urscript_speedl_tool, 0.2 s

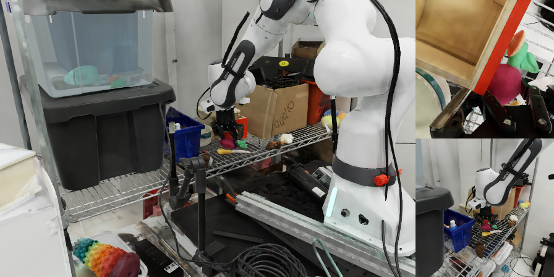R 82 553 1339, 14 98 13, 84 -5 -55, 53. Camera 569, 0 37 93, 100 1 0

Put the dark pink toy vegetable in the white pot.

speedl(in_tool([-0.023, 0.016, -0.064, 0.05, -0.02, 0.06]), a=5)
rq_move(218)
